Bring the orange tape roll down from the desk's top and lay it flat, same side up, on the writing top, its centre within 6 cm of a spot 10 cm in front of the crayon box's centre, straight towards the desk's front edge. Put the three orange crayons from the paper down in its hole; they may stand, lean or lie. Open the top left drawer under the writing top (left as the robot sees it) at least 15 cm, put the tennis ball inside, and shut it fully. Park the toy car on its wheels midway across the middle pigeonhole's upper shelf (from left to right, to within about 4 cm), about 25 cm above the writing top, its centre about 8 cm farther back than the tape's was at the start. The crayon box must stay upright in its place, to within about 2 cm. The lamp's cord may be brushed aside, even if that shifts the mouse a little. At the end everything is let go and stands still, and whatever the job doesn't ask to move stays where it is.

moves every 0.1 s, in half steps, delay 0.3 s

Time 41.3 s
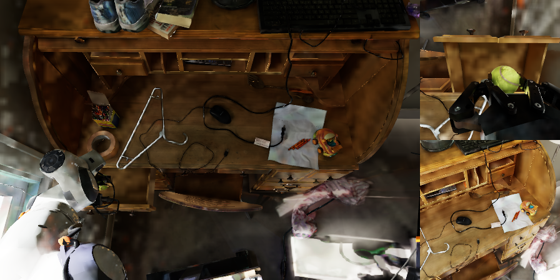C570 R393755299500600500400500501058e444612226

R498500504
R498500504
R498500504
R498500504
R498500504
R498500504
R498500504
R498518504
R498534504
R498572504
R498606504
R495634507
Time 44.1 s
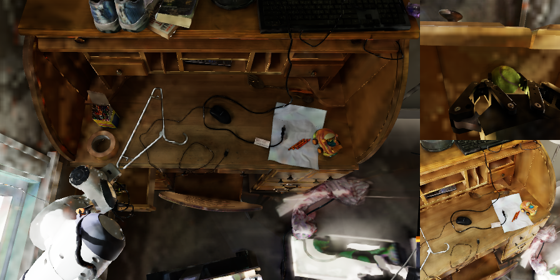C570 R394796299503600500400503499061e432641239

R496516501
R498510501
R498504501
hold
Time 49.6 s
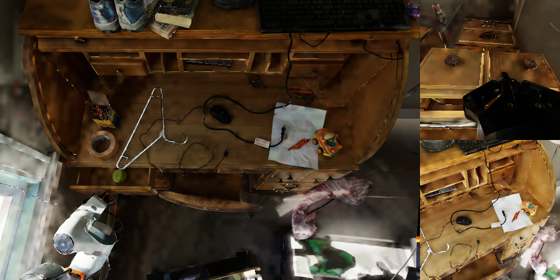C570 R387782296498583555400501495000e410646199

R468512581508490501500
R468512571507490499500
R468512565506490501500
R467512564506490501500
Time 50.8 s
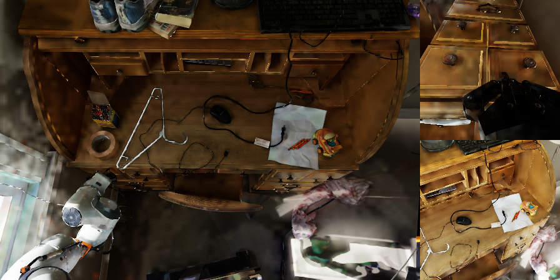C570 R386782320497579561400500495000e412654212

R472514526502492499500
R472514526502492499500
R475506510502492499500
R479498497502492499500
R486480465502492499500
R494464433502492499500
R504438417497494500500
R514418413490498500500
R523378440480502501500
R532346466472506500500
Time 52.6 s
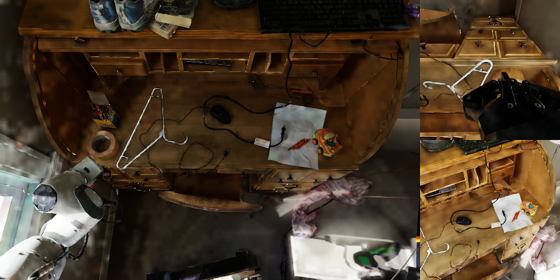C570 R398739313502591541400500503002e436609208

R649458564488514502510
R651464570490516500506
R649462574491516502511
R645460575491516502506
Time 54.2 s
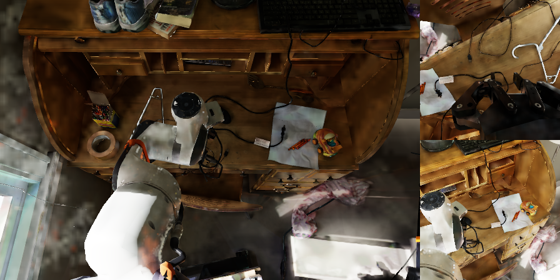C570 R494719341506598517410498544046e473599227

R663540544494522499500
R667544539494522499500
R667550533496522498500
R669554529496522498500
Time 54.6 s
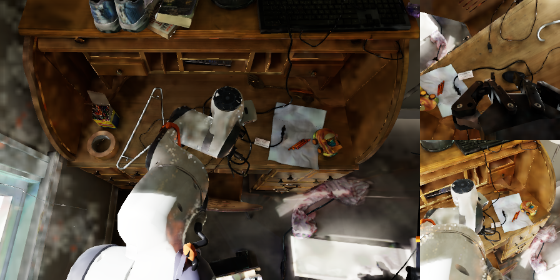C570 R519722344507599514417498556046e478604235

R669558526497522500500
R672560526496522501500
R674562525496522501500
R675562527496522501500
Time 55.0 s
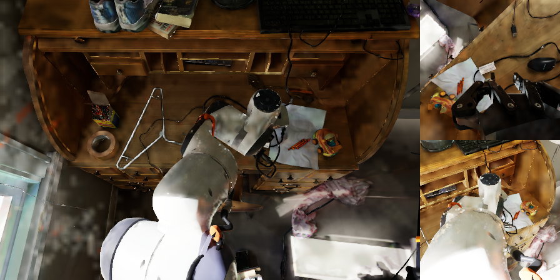C570 R545728342508599511425499566046e486610243

R671564528497520500500
R666564529497520500500
R644560529497516500500
R625556532497514500500
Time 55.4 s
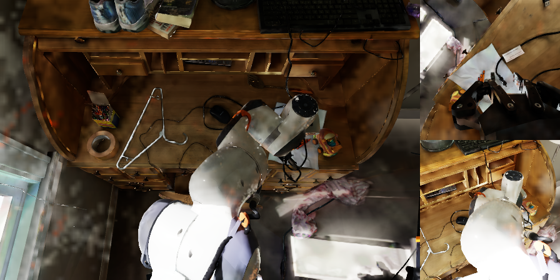C570 R571735340508599508435499576046e497619250

R590548534498510501500
R563540536498508501500
R535530536
R516524536
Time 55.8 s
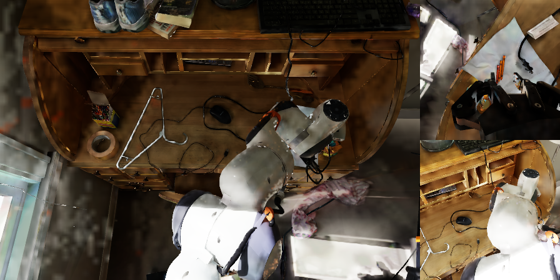C570 R593740338509599506442500582046e508630255

R505520532
R501518530
R502518524
R503518523
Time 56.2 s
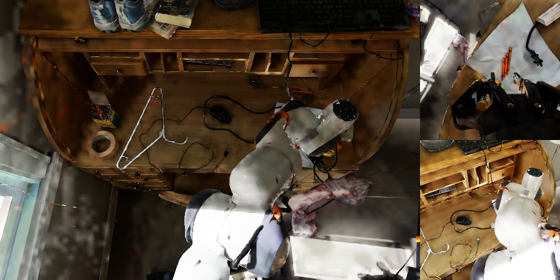C570 R598743340509599506444500583046e513636256

R507514521
R507506521
R505496519
R501488514
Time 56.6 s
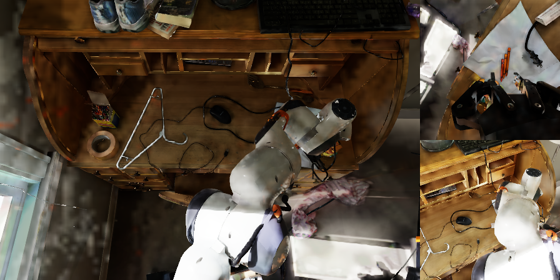C570 R598745340508600505445500584046e513637257

R501488507
R498490501
R499496496
R499498493
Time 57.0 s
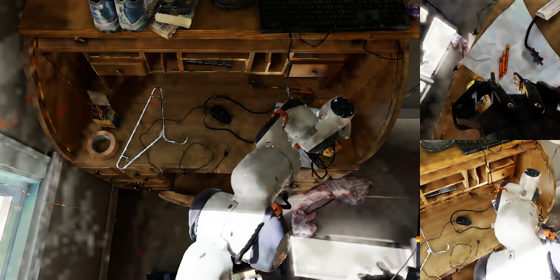C570 R599746343508599506445500584046e514640258

R498498494
R498498494
R498498494
R498498494
R498498494
R498498494
R498498494
R498498494
R496498495
R497498497
R496496498
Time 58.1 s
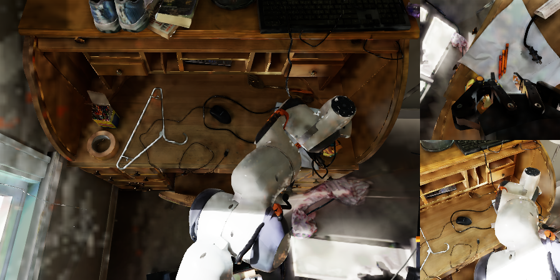C570 R599745343508599506445500583046e515640257

R496498501
R496498501
hold
hold
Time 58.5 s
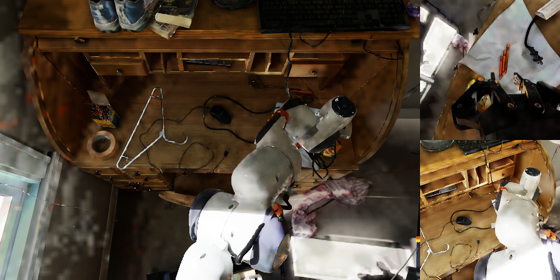C570 R599745343508600505445500584046e515640257

hold
hold
hold
R504500502
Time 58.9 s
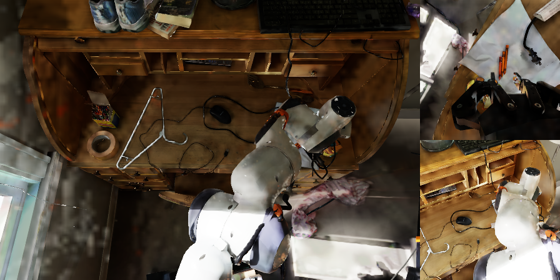C570 R598745343508600505445500583046e514639257

R502518506
R502536512502502499500
R501556514502504499500
R505574519500506497500
R510574518500506497500
R512564518
R517552520
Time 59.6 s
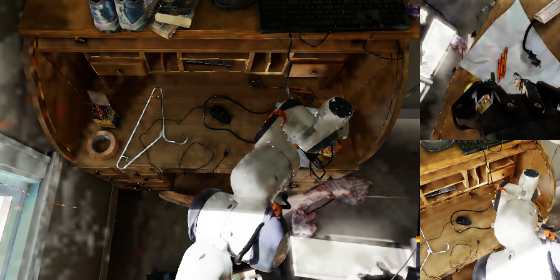C570 R597748343507600505445500583046e514640258

R518542522
R517538520
R517538520504504499500
R515538519504504499500
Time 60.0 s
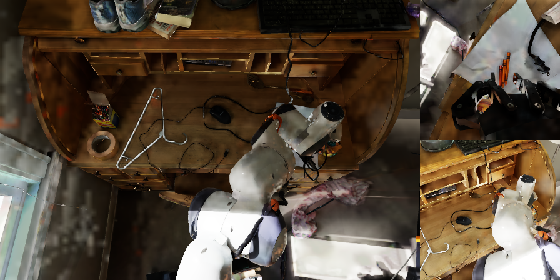C570 R596756342508600503446501584046e514644259

R515540519504504499500
R515534519
R517526520
R515520521504502499500
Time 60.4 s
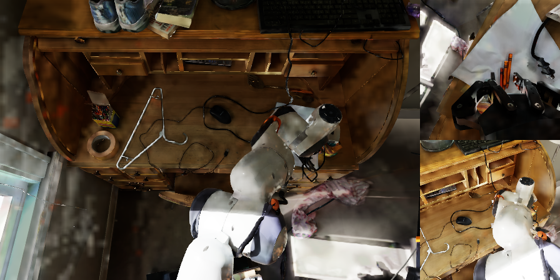C570 R596759342508600503446502584046e515646259

R515516521504502499500
R515514521506502501460
R514516520504504499460
R514514520504502499460
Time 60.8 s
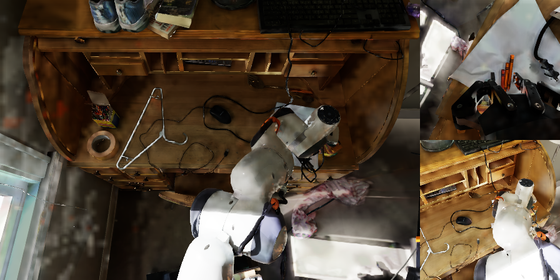C570 R596761342508600503446502584046e515647260

R511508520504502499467
R506504516504500499475
R503504510503500500481
R501504507503500500481
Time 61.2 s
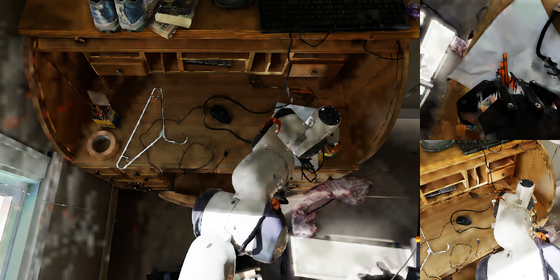C570 R597762343508600504447501585022e516649260

R499504506502500499481
R498504504
R497504503
R497504503
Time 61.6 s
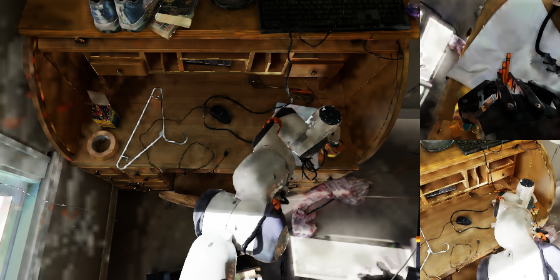C570 R598762344509599505447500585019e517650260

R497504503
R497504503
R497504503
R497504503
R497504503
R497504503
R497504503
R497504503
R497504503
R497486503
R495470504
R493436504
R488404502
R473384499500496500490
R452376493500494500490
R406386487499486498490
R366402479500480497490
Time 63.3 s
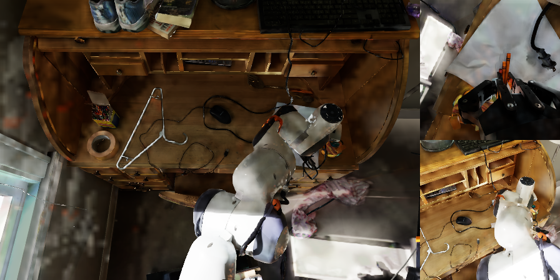C570 R599758347510599507447499585019e516648259

R329416478501472494490
R309426473504468492490
R301430467505464491490
R302432461505464491490
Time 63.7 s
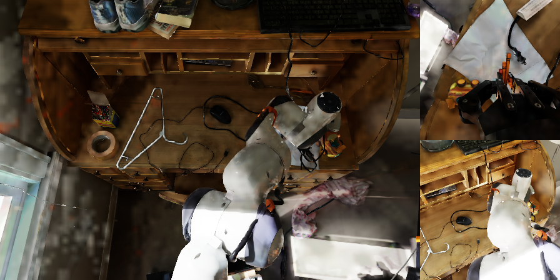C570 R589744352511599512443497582019e509638258

R304432457506464492490
R307432457506462492490
R309432458506462492490
R312434458506462492490
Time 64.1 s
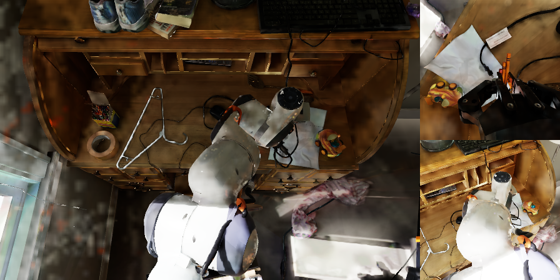C570 R563736357515597519431497573019e494624254

R314438459508464491490
R317442457509466492490
R317450454511468491490
R320458452512468493490
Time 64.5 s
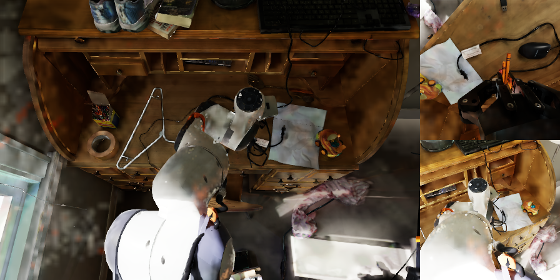C570 R536728360516595527420497559019e483614247

R323466449512470493490
R326470446515472493490
R326476444515472493490
R328482442516474492490
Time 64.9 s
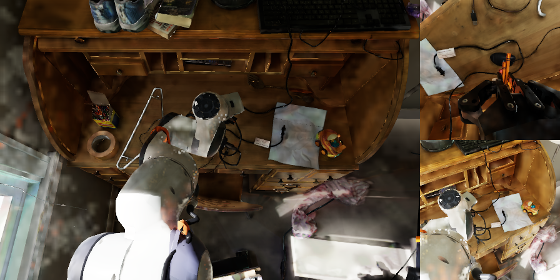C570 R508722361516591537411497545019e474608239

R328490440518474493490
R330496438519474495490
R334506437521476493490
R338514439521478493490
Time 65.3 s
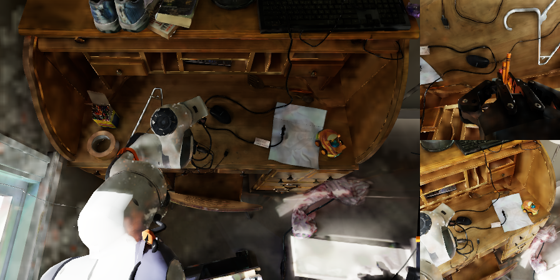C570 R481720360515586549406498533019e464606232

R341522442524478491490
R342528444524478491490
R345530447526480491490
R347528450526482491490
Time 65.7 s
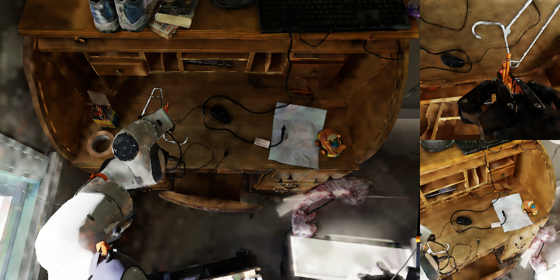C570 R453720355510579560402496521019e451607226

R348524454529482491490
R344520462531482490490
R349518474531486490490
R351518483529488491490
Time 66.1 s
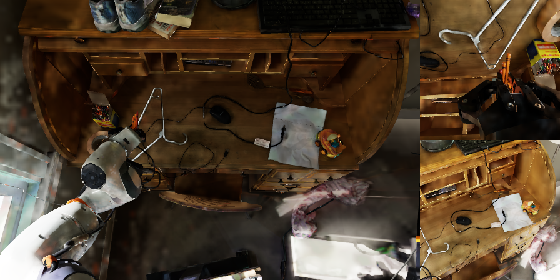C570 R426725348504571570401496509019e434616218

R371516495528492493490
R390514505525496495490
R426508511519500495490
R450500515512502495490
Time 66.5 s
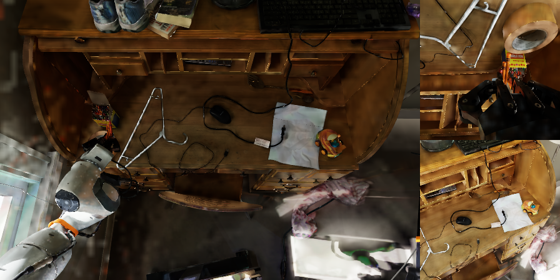C570 R401730342499561579400498501019e418631207

R476490515507502496490
R493480511
R505476506
R510476502
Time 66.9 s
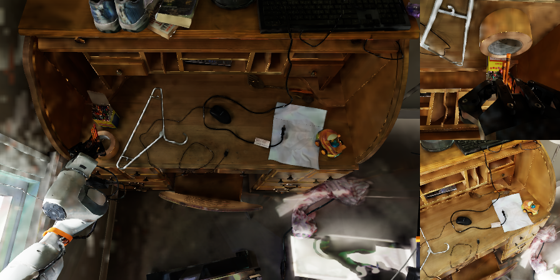C570 R387735342498554584400499499019e410647199

R510478500
R509480498
R506482495
R504488492
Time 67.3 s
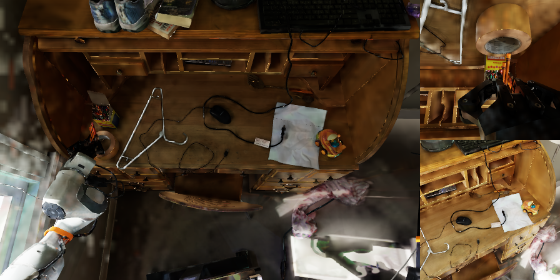C570 R386734344499552585400500499019e409650199

R502492490
R505496491
R506498492
R508498494
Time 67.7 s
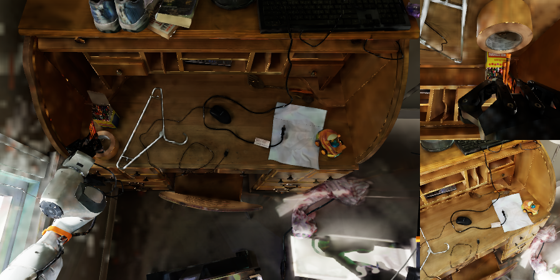C570 R387732344500552585400500500019e409650198

R506500495
R502500496
R499502496
R497504497
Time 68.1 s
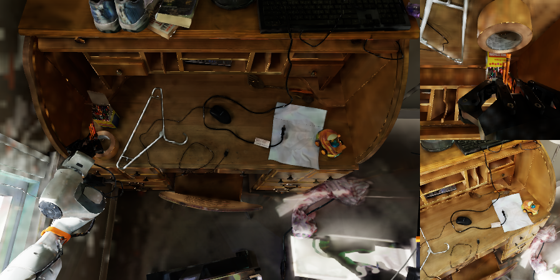C570 R387732344500553585400500500019e409649198

R499504498
hold
hold
hold
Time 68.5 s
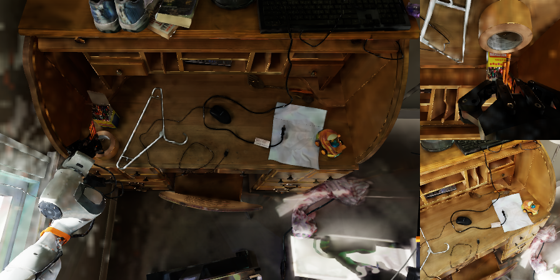C570 R388732343500553585400500500019e409648198

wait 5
R499514508
R497530513
R496548517
R492560522
R491560523
R489558522507498499490
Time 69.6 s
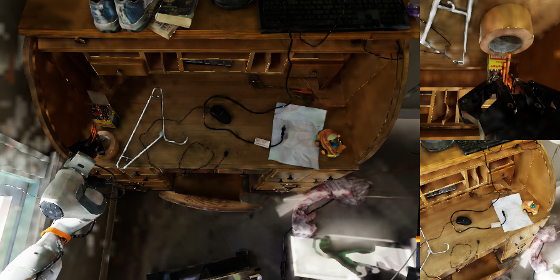C570 R388734342501555584400500501019e409648198

R490556516508498501490
R489554512508500501490
R489550509508500504490
R490546510508500504490
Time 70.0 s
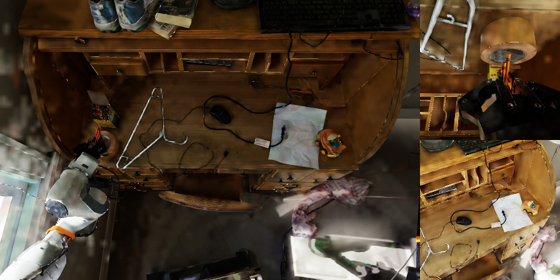C570 R389741343501556583400501500019e409652201

R490534510508500504490
R493522514508500504490
R491514515507500502518
R493510514505500503518
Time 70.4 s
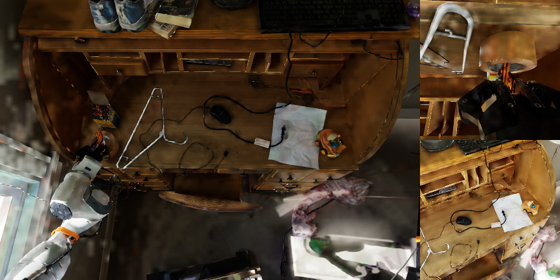C570 R388747342501556583400501500019e408657201

R493508514505500503518
R494508515505502503510
R496510514505502503500
R498508510
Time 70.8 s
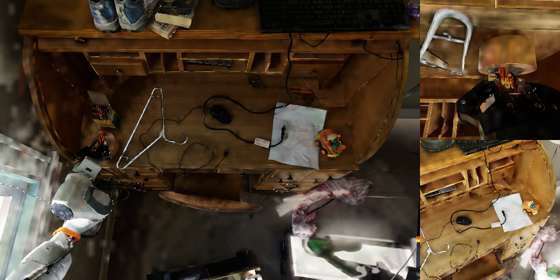C570 R388748342500555583400501500031e408659201

R499504508
R499498506
R500494503
R499494498
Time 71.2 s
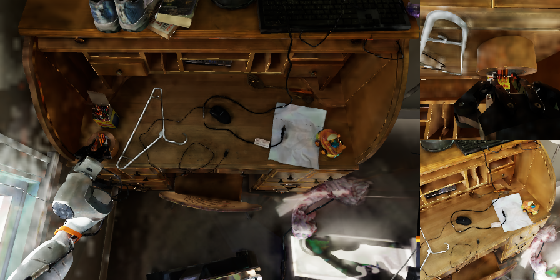C570 R387750344500554584400500500037e408661201

R499494496
R501496494
R502498493
R502500493
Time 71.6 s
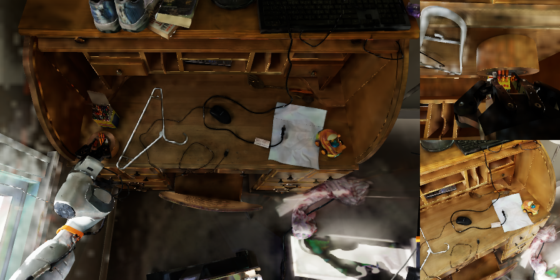C570 R387750345500553585400500500037e408663202

R502500493
R503500495
R503500495
R505500496
R505500496
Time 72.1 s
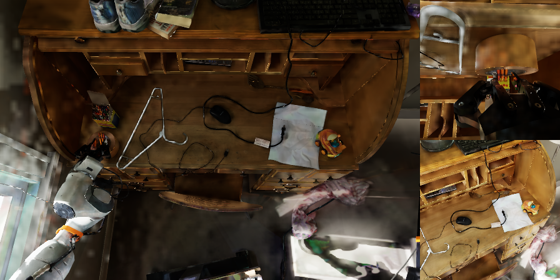C570 R387749345500553585400499500037e408663201

R505500496
R505498496
R502498496
hold
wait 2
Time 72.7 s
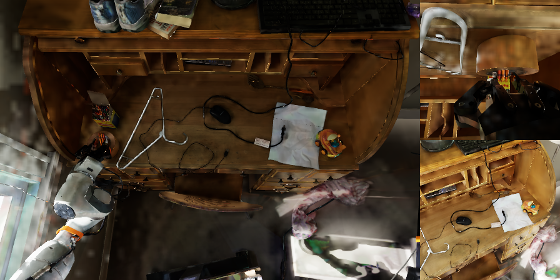C570 R387750344500553585400500500037e408663201

hold
hold
hold
hold
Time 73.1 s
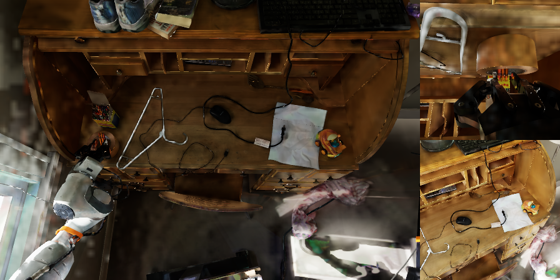C570 R387749344500553585400499500037e408663201

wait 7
R500482500
R502464499
R510434497497498500500
R519410495493500498500
R555404504473500499500
R587410511456500500500
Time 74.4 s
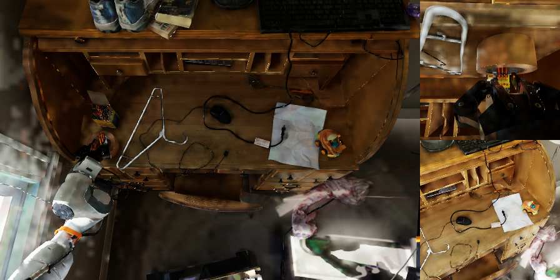C570 R387748344500553585400500500037e408660201

R619418521439500501500
R634416527430498506500
R635406526432498512500
R633402523439496514500
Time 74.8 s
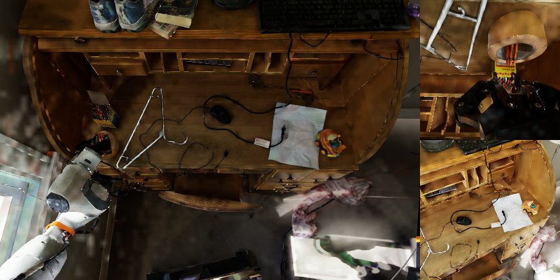C570 R395738345503562578400504502037e414643206

R644418514449496511512
R653448509460496505512
R664476507470498501519
R673498508476500499510
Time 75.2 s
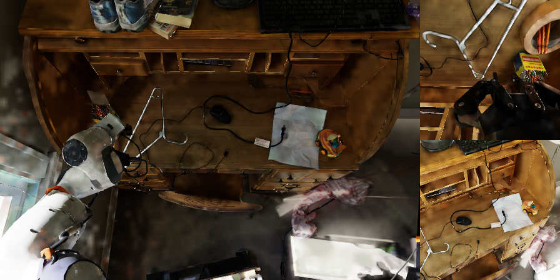C570 R418727352502585553400501501038e439615224

R681508509479502497518
R685510508480504498510
R685508508483506498518
R683508508484506500510
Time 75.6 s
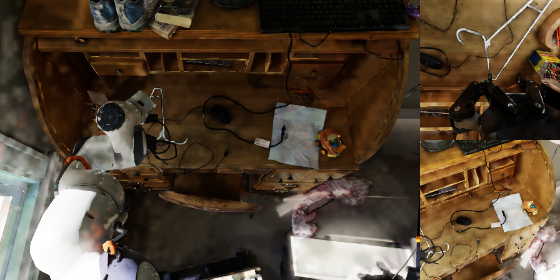C570 R442717355498592540400499498058e459604228

R681512506490506500519
R680516504493506501511
R680522502496508501511
R681528496498508501500
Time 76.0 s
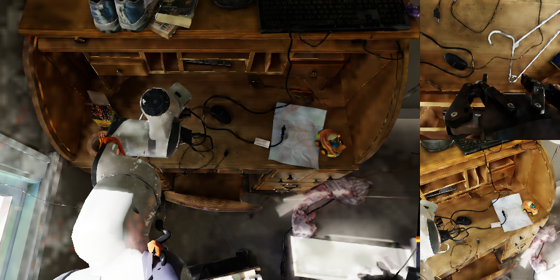C570 R470715357500594534400501497076e470602230

R680534492503508503500
R682538488507506502500
R685544482511506501500
R688550477516508500500
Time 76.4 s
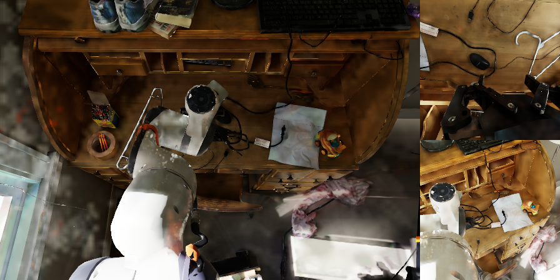C570 R497714357500594534400501497088e480601232

R689558471518508500500
R689564466520510499500
R692568463520510499500
R695572463519510498500
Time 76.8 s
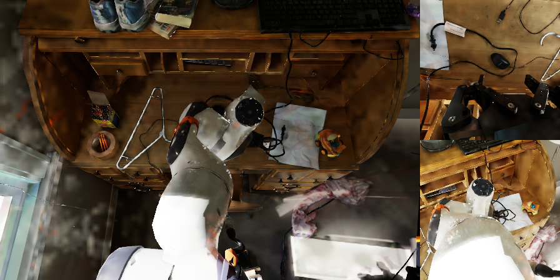C570 R523716355497591540400499495088e490601233

R695576463520510499500
R698578469520510499500
R698582466523510499500
R696588460524510501500
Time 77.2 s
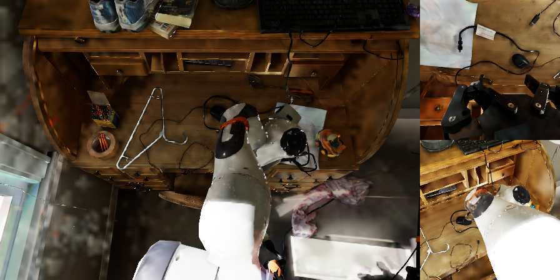C570 R549718349497585552400499495088e502603232

R688592451528510506500
R686594442529510507500
R680596435531510506500
R673596430531510506500
